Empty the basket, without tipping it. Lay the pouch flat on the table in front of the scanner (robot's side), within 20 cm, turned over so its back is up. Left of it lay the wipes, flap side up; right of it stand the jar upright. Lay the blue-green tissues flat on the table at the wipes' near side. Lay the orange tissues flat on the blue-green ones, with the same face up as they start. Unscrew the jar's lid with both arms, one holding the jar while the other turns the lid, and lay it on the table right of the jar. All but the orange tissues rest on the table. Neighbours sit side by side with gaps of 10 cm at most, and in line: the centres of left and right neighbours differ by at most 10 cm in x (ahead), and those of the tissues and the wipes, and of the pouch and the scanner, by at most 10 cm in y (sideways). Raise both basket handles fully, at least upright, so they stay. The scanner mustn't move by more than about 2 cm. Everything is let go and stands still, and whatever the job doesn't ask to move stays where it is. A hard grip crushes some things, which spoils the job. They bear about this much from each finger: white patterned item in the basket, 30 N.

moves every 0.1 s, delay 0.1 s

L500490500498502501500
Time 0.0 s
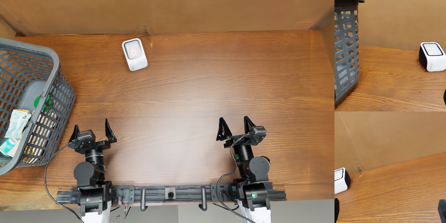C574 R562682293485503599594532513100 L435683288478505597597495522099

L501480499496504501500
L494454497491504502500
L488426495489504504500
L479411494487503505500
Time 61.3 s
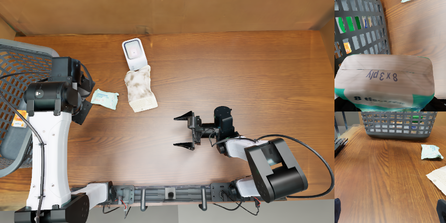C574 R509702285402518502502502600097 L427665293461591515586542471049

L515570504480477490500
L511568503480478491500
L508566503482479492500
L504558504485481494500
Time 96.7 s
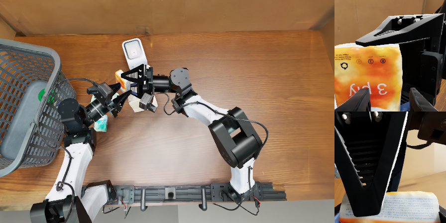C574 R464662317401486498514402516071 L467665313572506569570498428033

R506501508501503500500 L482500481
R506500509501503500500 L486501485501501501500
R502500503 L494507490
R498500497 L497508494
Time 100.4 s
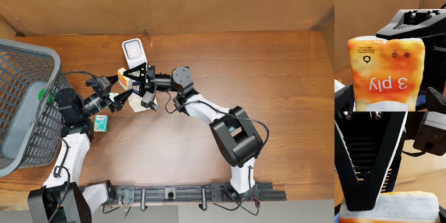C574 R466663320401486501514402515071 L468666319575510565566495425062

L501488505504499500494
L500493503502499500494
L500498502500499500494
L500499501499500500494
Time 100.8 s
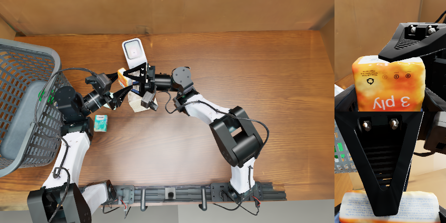C574 R466663320401486501514402515071 L468663320575508566567498425054

L501499500499500499494
L501499500500500500494
L500500500500500500494
L500499500500500500494
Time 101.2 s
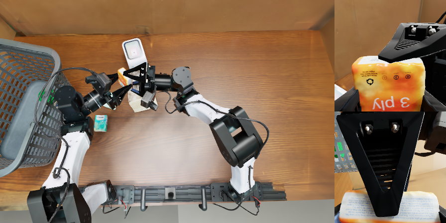C574 R466663320401486502514402515071 L468663320575508566567498425047

L500499500500500500494
L500499500500500500494
L500499500500500500494
L500499499500501500495
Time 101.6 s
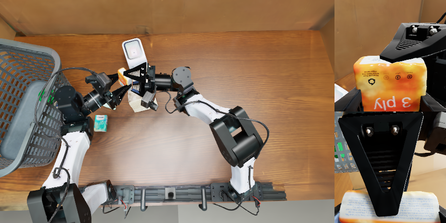C574 R466663320401486501514402515071 L468663320574508566567497426044

L500500499500501500507
hold
hold
hold
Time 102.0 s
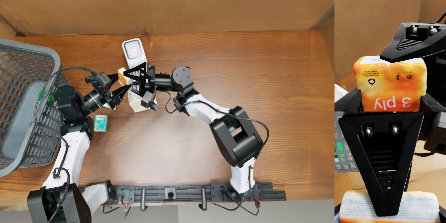C574 R466663320401486501514402515071 L468663320574508566567497426044

hold
R500500500500500500522
R500500500500500500522
R500500500500500500511
hold
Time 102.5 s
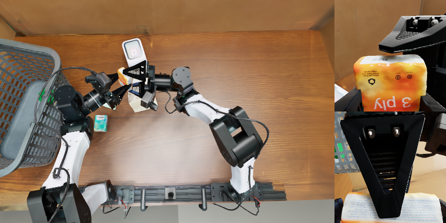C574 R466663320401486501514402515092 L468662320574508566567498426044

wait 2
R501500500
R501501499
R510503498499499499500 L500501501501499500500
R520505496498498499500 L499500502
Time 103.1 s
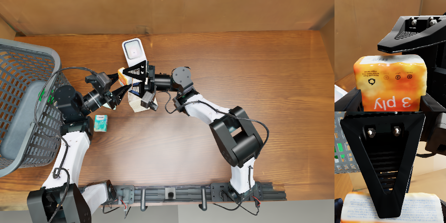C574 R466663320401486501514402515092 L468662320575508566566498425044

R537508496497498499500 L493506503498494503500
R553508498496499499500 L488513503495490505500
R552510494488500498506 L479524502488483509500
R542514486479500496506 L470529499484477513500
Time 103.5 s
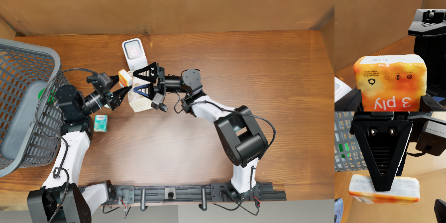C574 R476666320401487500513402517093 L467668320572515567569490428044

R532522476470499494500 L464530496481475517500
R529526472464499493500 L460529496480475519500
R530530471461500493500 L458527495480477520500
R531531471460501493500 L456526493479477521500
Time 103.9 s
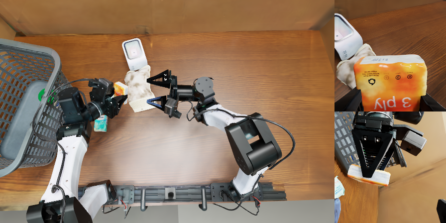C574 R486673312400494503507411544097 L459682315555547569583478450044

R530532470459501493500 L455526489478478521500
R530532469459501493500 L454526487477479521500
R529532468459501494500 L454528485475480521500
R529532466460501494500 L454530483472481520500
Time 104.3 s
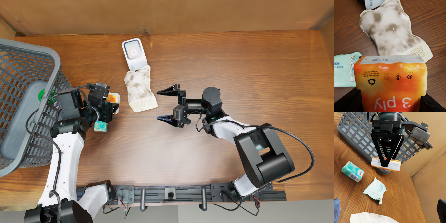C574 R495684303400505504500437577097 L449693309532575558594480473044

R529533465459502495500 L454530481472481520500
R529532464460502495500 L455528480472481519500
R526530467463502496500 L460526480475484517500
R524527469468502497500 L465524481477486514500
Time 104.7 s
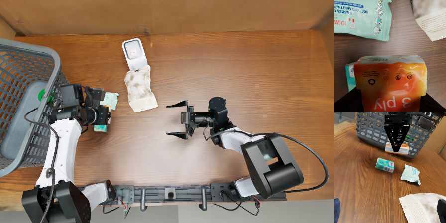C574 R503695293401514503499474597097 L439703301512595531599490493044

R519520476476502498500 L475526487485490510500
R514514481483502498500 L483529492492493507500
R509507488490501499500 L489532496496496505500
R507504491494501500500 L493538491496497503500
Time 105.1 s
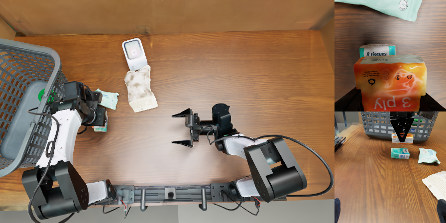C574 R507701286402518502501498600097 L433712299503598518600497501044

R506503493496501500500 L494534489495497502500
R506503493496500500500 L495526489496497502500
R506502494 L495516491497497502500
R506502494 L495511490497498502500
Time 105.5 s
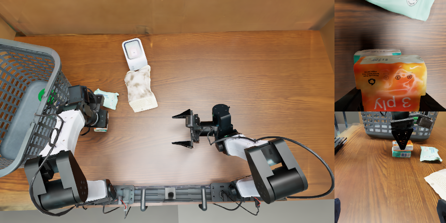C574 R508701286402518502502501600097 L433719299502599517600497502044

R504501495 L495509490497498502525
R502501496 L495509491497498502525
R501501498 L496509491497498502513
L496509491497498502500
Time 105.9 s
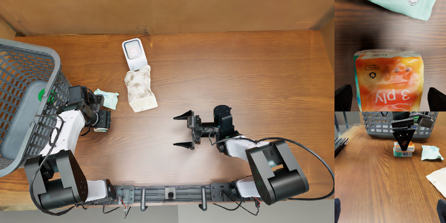C574 R509701285402518501501502600097 L433719298502599516600497502068

L496507492497498502500
L497504495
L498502498
hold
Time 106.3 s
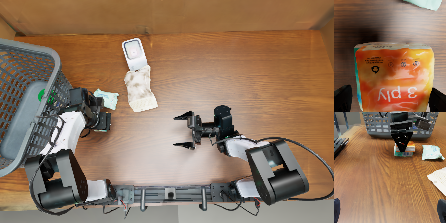C574 R509701285402518501501502600097 L432721297501599514600499503068

hold
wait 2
L500490500501500500500
L500479500502500500500
L501456499504501500518
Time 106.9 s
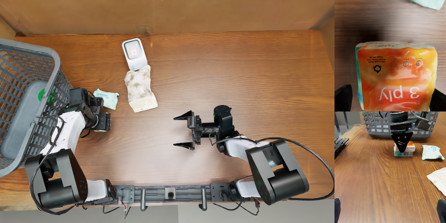C574 R509701285402518501501502600097 L432721296500599513600499504068

L500433504508502501518
L500411513517504501508
L501403516521506501500
L503402512522508501500
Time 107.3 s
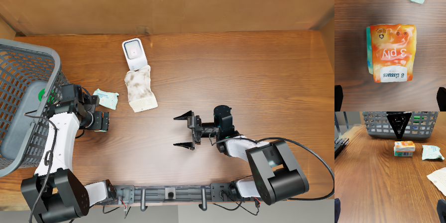C574 R509701285402518501501502600097 L432700293499599516600500504085

L504402510523510501500
L501403509524511501500
L498403508525512501500
L486409512526512500500
